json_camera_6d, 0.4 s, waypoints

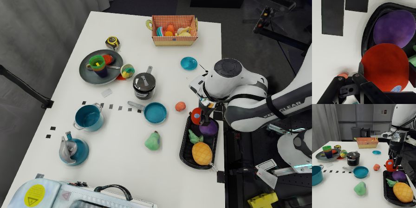R 201 51 785, 1 44 90, -5 90 -43, 67. Camera 832, 0 -44 -90
{"arm": {"position": [0.201, 0.051, 0.785], "rotation": [0.998, 0.043, -0.037, -0.054, 0.899, -0.434], "gripper": 0.067}}

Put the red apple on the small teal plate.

{"arm": {"position": [0.198, -0.099, 0.848], "rotation": [0.998, 0.049, -0.029, -0.056, 0.899, -0.433], "gripper": 0.044}}
